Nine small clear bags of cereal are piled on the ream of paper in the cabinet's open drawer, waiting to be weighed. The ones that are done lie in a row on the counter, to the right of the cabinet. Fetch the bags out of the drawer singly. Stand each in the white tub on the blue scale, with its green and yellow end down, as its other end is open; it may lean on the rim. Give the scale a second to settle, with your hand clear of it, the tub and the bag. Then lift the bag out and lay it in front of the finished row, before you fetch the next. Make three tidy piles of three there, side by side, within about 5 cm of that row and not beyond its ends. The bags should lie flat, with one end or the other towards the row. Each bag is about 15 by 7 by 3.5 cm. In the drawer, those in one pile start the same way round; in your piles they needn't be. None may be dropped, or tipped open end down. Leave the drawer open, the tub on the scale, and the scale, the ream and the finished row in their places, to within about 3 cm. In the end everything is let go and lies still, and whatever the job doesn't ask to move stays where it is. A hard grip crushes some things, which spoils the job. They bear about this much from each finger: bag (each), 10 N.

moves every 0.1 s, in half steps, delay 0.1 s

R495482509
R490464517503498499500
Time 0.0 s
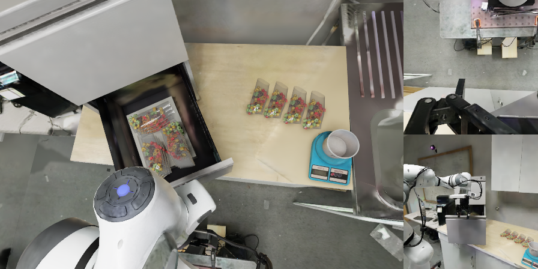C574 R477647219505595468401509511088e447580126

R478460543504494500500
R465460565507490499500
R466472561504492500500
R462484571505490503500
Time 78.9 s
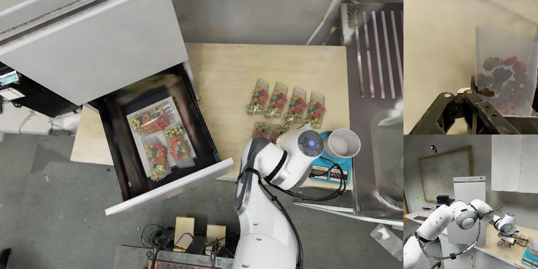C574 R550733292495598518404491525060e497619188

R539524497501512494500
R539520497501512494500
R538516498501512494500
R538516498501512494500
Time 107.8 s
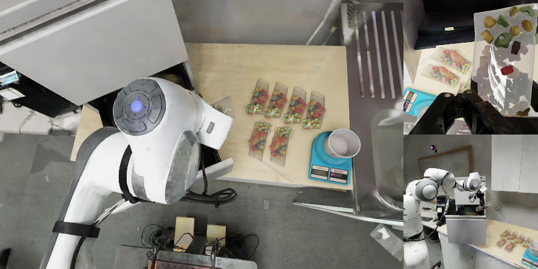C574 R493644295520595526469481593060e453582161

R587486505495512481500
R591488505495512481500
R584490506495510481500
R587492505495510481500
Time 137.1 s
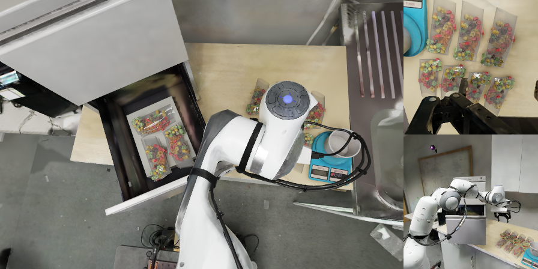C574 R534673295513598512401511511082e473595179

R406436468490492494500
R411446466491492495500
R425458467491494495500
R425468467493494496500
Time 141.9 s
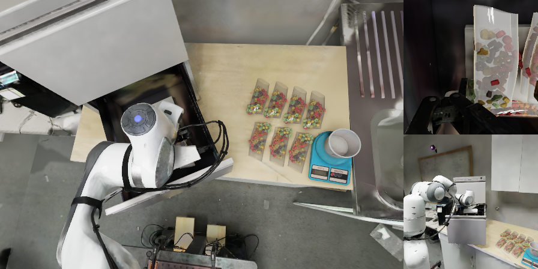C574 R455688288496600508406499465082e453585169

hold
hold
hold
R500512500
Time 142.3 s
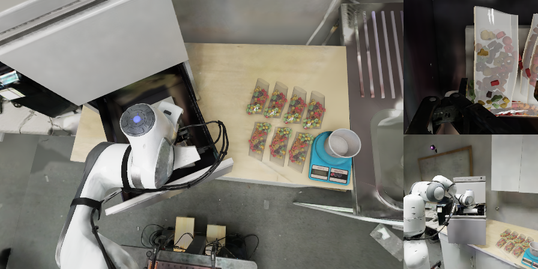C574 R456688288497600508407500464082e453585169

R499522502500498500500
R497530501
R498536503
R497544505
R498550508
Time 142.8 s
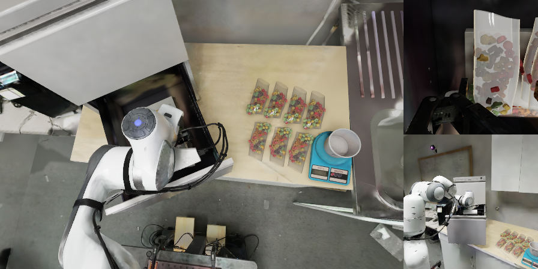C574 R456692287497600508407500464082e453585169

R497550510
R496550511
R498544512
R498538512
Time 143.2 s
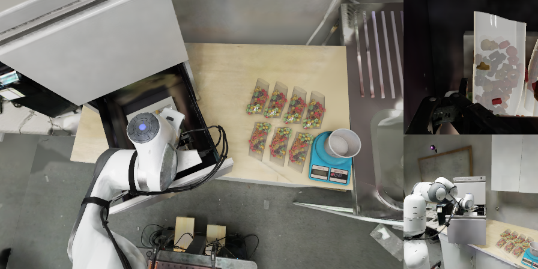C574 R456698286497600508407500463082e454586171

R499534511
R499530511
R499524511
R499520511
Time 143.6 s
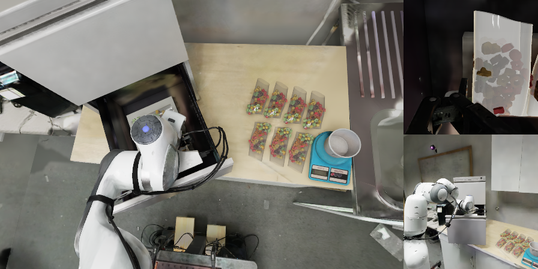C574 R455702287497600508407500462082e454587173

R499514511
R500510509
R500508509500502500479
R500508509500502500479
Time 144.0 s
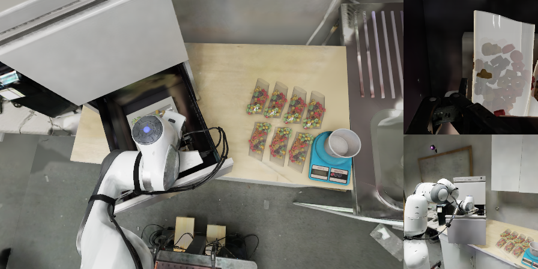C574 R455702287497600508407500462080e455587173

R500508509500502500481
R500506509500502500491
R498502508
R498500508
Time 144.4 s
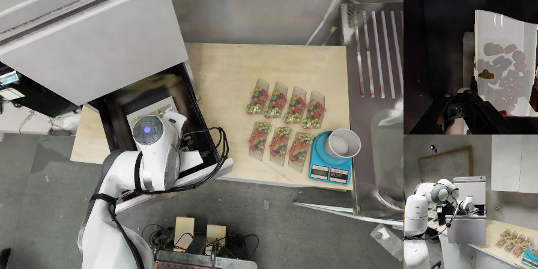C574 R456703287497600508407500463060e455587174

R499488506
R500476504
R500454500
R499434497
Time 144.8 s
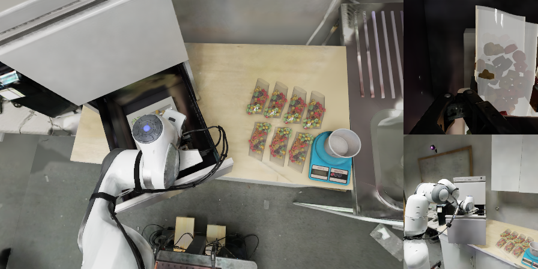C574 R455702289497600509407501463060e455587174

R499402490
R496374486
R494396483
R490428481
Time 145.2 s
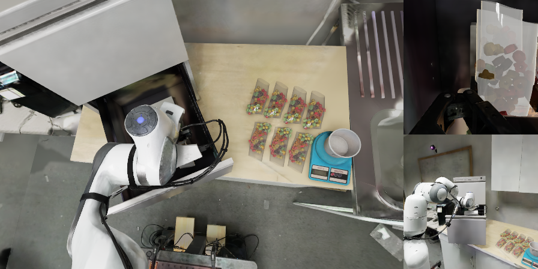C574 R457689291499600509407502464060e453586172

R489464478
R489486478495498504500
R493494484497498505500
R497494489
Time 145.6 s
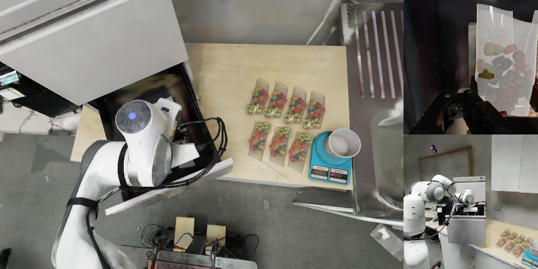C574 R455685289497600508407501464060e452585169

R499496493
R503496495
R505498496
R505500496
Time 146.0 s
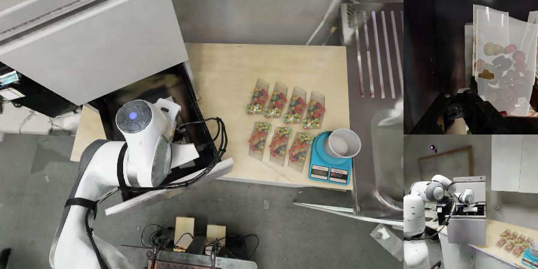C574 R455684288496600508407500463060e452584168

R503502495
hold
hold
hold
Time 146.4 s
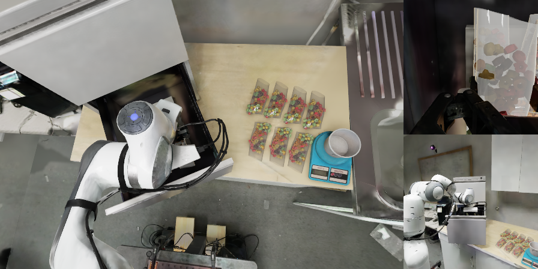C574 R456685287496600508407500463060e452584168

hold
R498500503
R498500503
R498500503
R498500503
R500500504
R500500504
R500500504
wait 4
R506466506499498497500
R509430508498496495500
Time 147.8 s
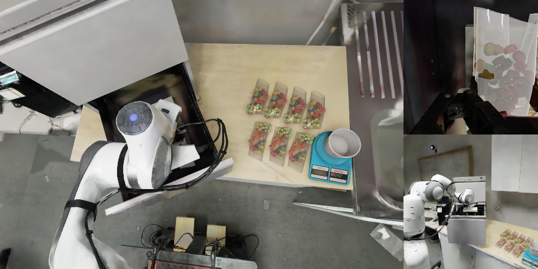C574 R455684288497600508407500463060e452584167

R530392517496490486500
R547368522494484478500
R570368530492480470500
R585380536491476467500
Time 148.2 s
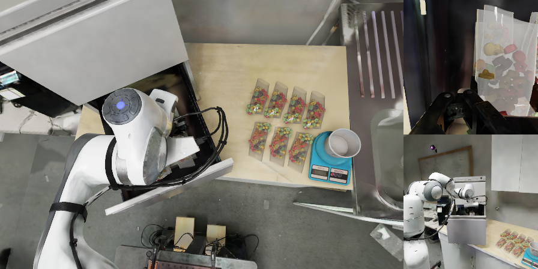C574 R460667291504600509410507458060e451584167

R597404539489474466500
R607424542488474468500
R610448541487476470500
R609464539486476472500
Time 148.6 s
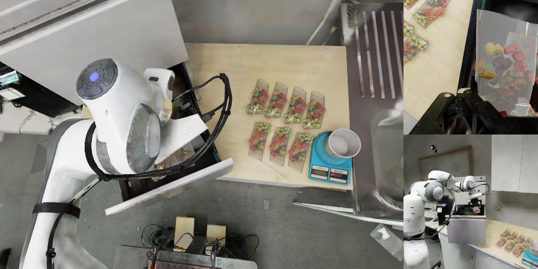C574 R474652294519598508418520446060e453585169

R594476532489480475500
R592480529488480477500
R595480524489480475500
R590480519489482478500
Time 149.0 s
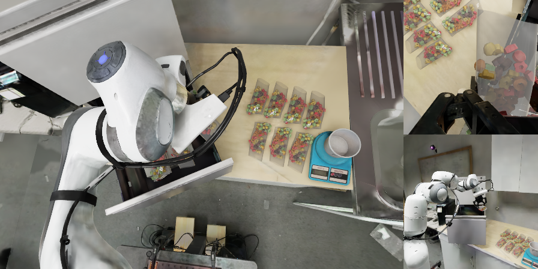C574 R487649298529595507427527437060e455587173

R596484517489482475500
R600488515489482475500
R595492515489482478500
R600496515489482478500
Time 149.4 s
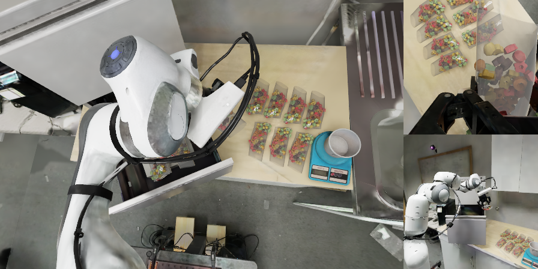C574 R500647298538592506437531429060e457588175

R605496518490480476500
R599498517492482477500
R600500515490482476500
R602502514490480476500
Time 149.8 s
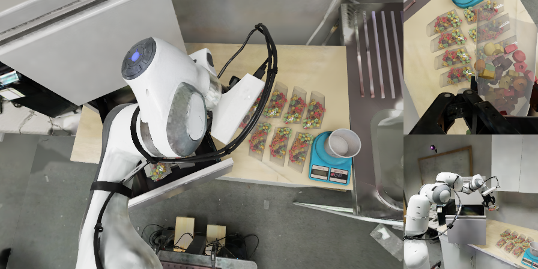C574 R513646299546589507447534422060e459589176

R595504515490482476500
R599506512490482476500
R601508509489480475500
R595510507489482478500
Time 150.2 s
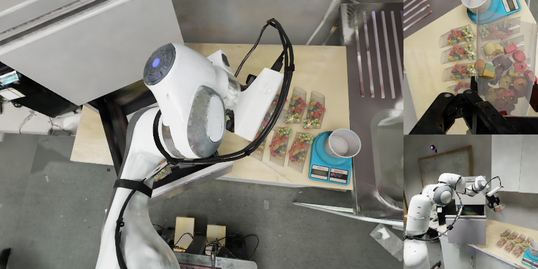C574 R527646299554584508458535417060e462590177

R597512504489482478500
R599514503488482477500
R590514503489482478500
R593516502488482477500
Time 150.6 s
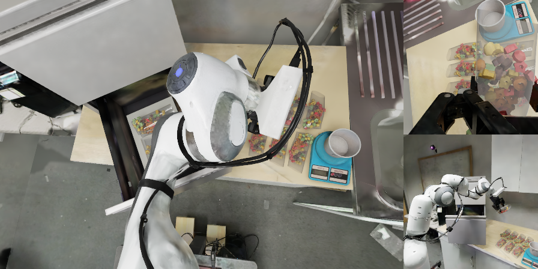C574 R540648299561579509468535412060e465591178

R596516501488482477500
R590516500488484477500
R591518501488484477500
R594520500488482477500
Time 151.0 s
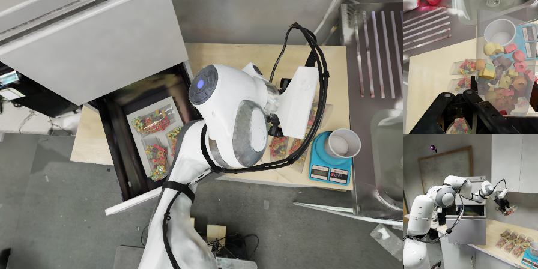C574 R553650298567573510478533408060e468592179

R589518502489484478500
R591520501488484477500
R594522500486484476500
R586522502487484479500
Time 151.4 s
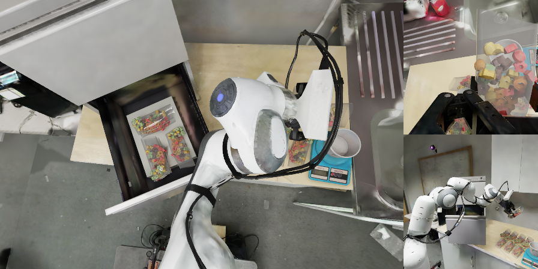C574 R566652297573567512489529405060e471594180

R588526503487484479500
R592526504487484479500
R587522505487484479500
R592524508487484479500
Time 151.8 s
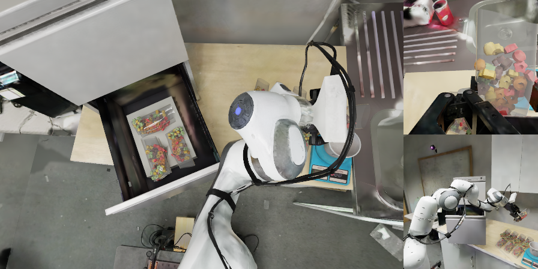C574 R578656295577562514498524403060e475597181

R595524510488484477500
R590524512488486477500
R592528513488486477500
R595530515486486476500
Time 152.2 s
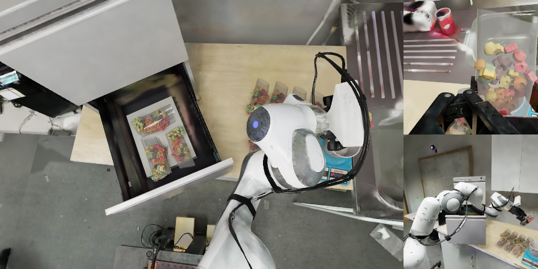C574 R591660293582556516506519402060e480600183

R590528516487486479500
R591532517487486479500
R593536518488486477500
R586534519488488477500
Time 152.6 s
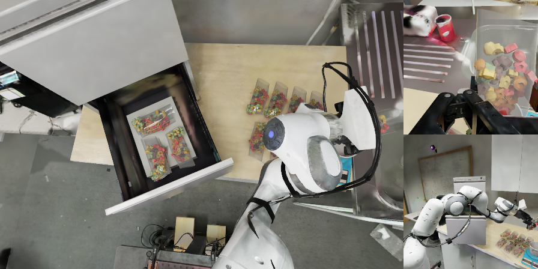C574 R603665291585550518513512402060e485606186

R583546519488488480500
R578554521490488481500
R570552523492490482500
R555566524494492483500
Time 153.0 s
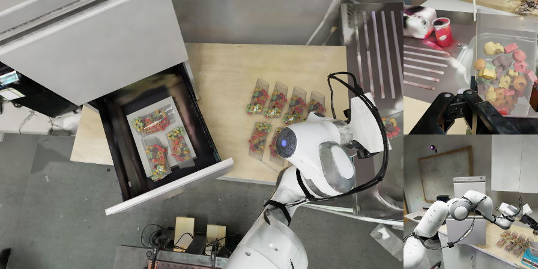C574 R613672290587546519518505402060e490613189

R541576525497494485500
R525560528500494488500
R514560528501496489500
R505556528503496490500
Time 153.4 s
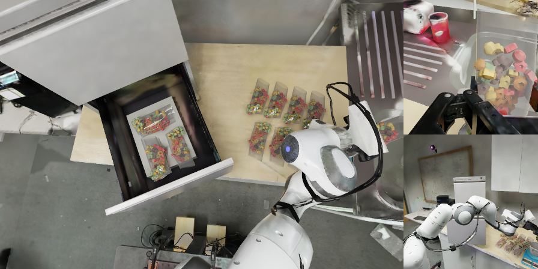C574 R618684290588544519520503402060e494620192

R499560527503498490500
R495566525502498492500
R493568524502498492500
R494566522500496491500
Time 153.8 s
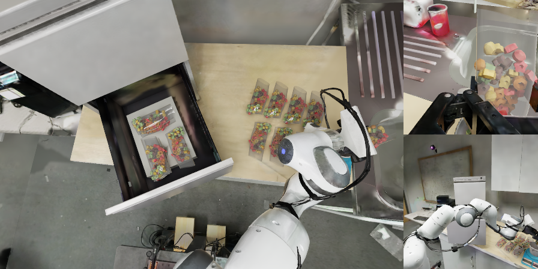C574 R617694291588544519520503402060e495624194

R497544521500496491500
R499538522502496492500
R499534522503496490500
R499530522503496490500
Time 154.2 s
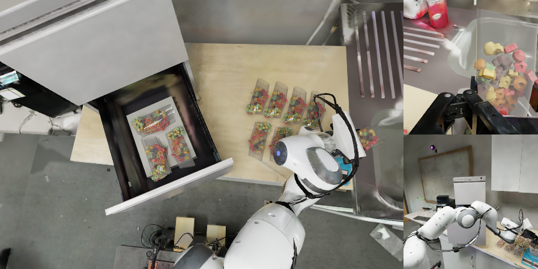C574 R616701290588544519520503402060e495627196

R499530522502496492500
R498526524502496492500
R500522525502496492500
R501518523502496492500
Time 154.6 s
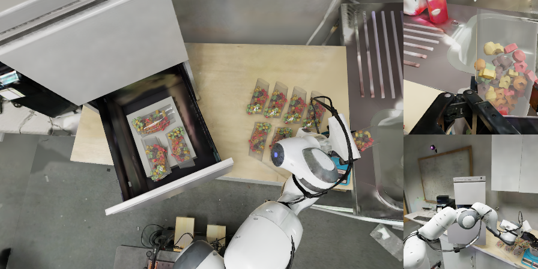C574 R615706290588544519520503402060e495629197

R506514522502496492500
R512510520500496491500
R515508518500496491500
R514506520502496492500
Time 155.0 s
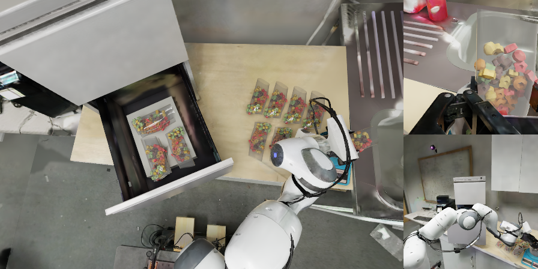C574 R616708290588543519520503402060e495631198

R510504519502496492500
R507502520502496492500
R505502519502496492500
R504500521502496492500
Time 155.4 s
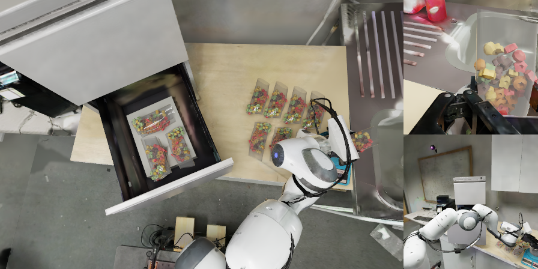C574 R617709290588543519519503402060e496632198

R504500521502496492500
R504502518501496494500
R501502514
R500500509
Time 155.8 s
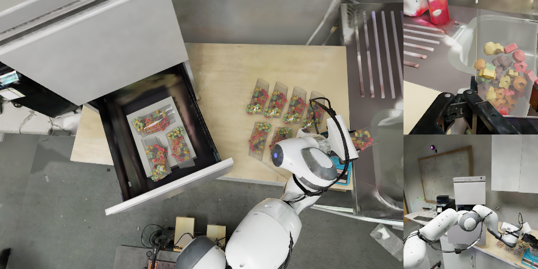C574 R617709292589540520521503402060e496634199

R500498504
hold
R499498497
R500498496
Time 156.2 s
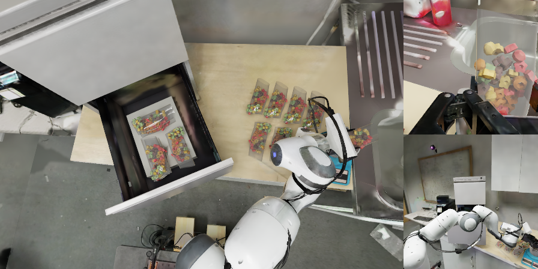C574 R617709293589540521522503402060e496635199

R500500496
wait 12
R497500498499500502527
R497500498499500502527
R497500498499500502525
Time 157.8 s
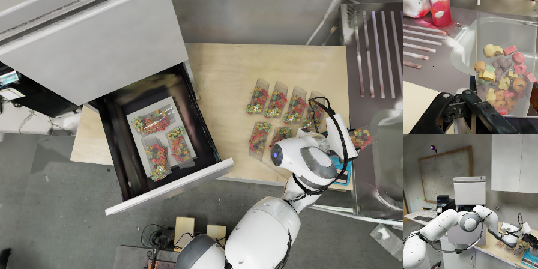C574 R617709293589540521522503402072e496635199

R497498498500500500515
R497498498500500500506
hold
R489496499
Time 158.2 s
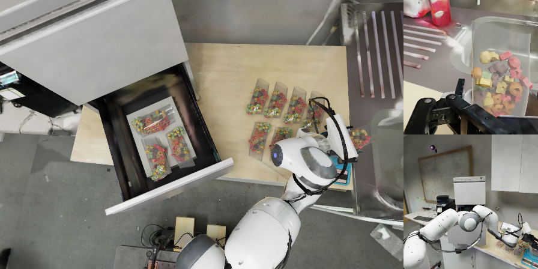C574 R617709292589540521521503402088e495634199

R483492497
R472486496
R466480495
R461476492
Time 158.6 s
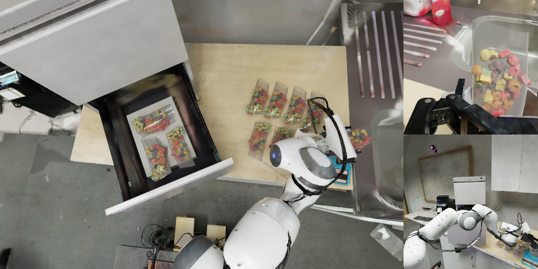C574 R615708292589541521522503403088e494631199

R463476488
R468476484
R475478484
R480482482498504495500
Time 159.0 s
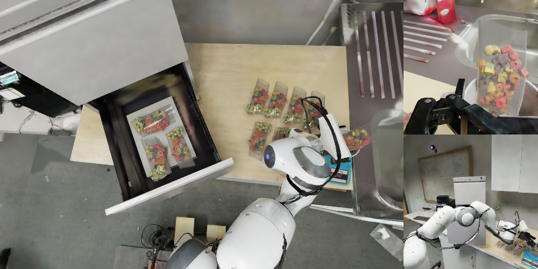C574 R609705292588542523524503403088e491626198

R485482482498504495500
R488484484498504492500
R489482487498504492500
R491482488499504490500
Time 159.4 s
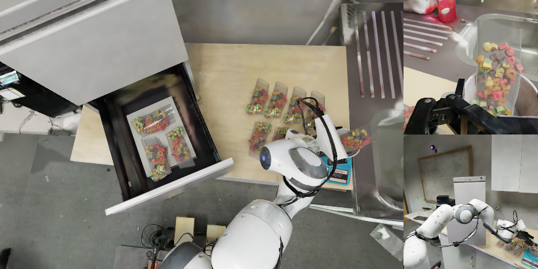C574 R606704291588542523524502403088e489623198

R496484491499506493500
R502486492499506493500
R507488492499506493500
R508490493501504494500
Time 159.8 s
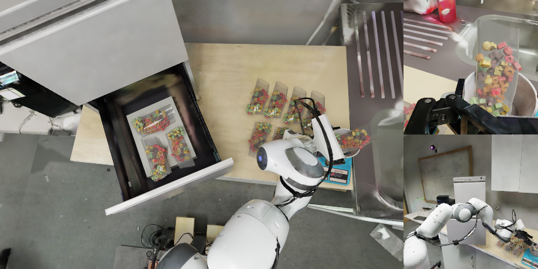C574 R604703291588541522524501403088e488621198

R508490493501504494500
R507490495501504494500
R506490497501504494500
R504494500
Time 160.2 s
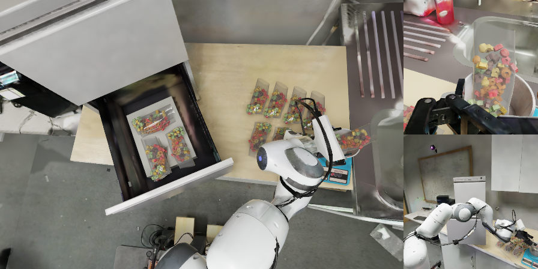C574 R605703290589540521522501403088e487621198

hold
hold
hold
hold
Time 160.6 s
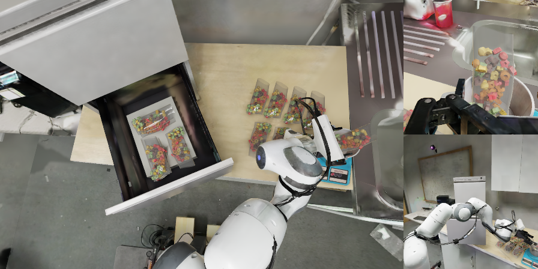C574 R605702290590538520522501402088e487621198

hold
hold
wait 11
R512506507502494497500
R524512511502490492500
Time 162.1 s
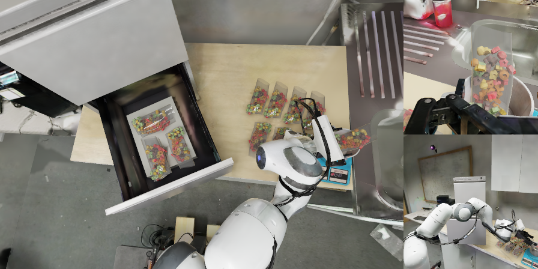C574 R605702290590538521522501402088e487622198

R538518514504490493500
R550524517502494497500
R555524520
R552520522
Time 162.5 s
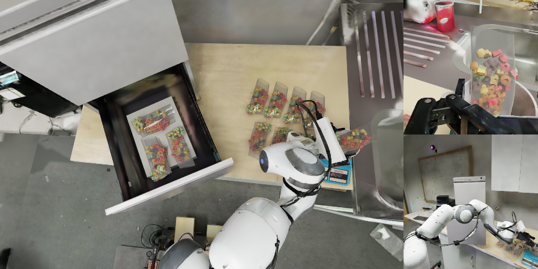C574 R611705290591534523524501403088e490626199

R544518525
R529514521
R523512520
R520510518
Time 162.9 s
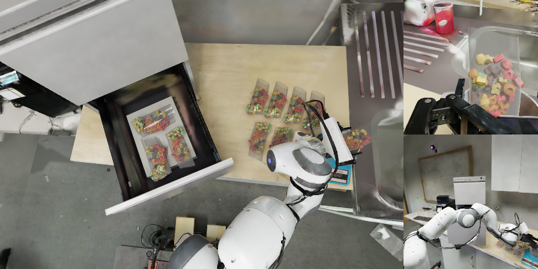C574 R616707292591533524524502403088e493632200

R521510516
R522510515498496503500
R522512515497496505500
R520512514497496505500
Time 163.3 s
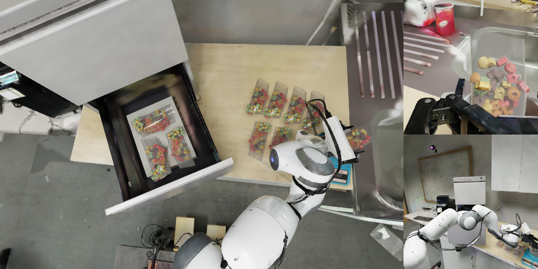C574 R618707293591533524525502403088e495635200

R515510513
R509506512
R506504510
R502504508
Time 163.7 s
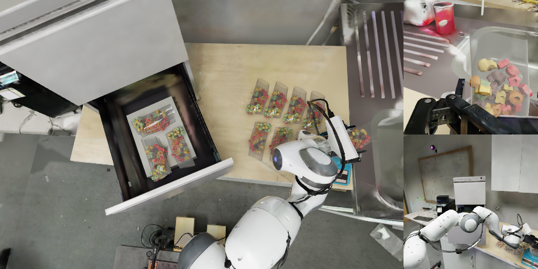C574 R620708293591533524525502403088e496637200

R501504507
R501504507
R502504505
R501502503
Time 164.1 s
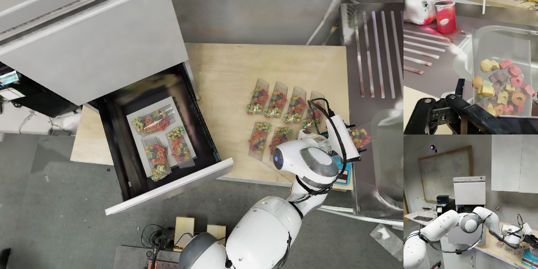C574 R620708294590535525526502403088e497638200

hold
hold
R497502501500500500472
R498500499500500500472
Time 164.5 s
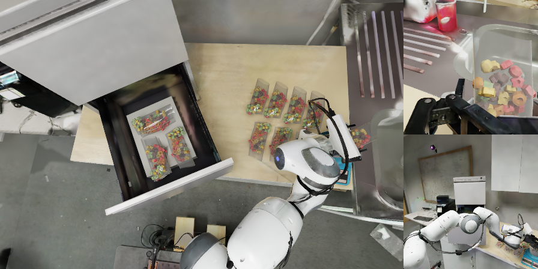C574 R620709294590535525526501404086e497639199

R498500499500500500475
R498500499500502500485
R498500499500502500495
R497500498
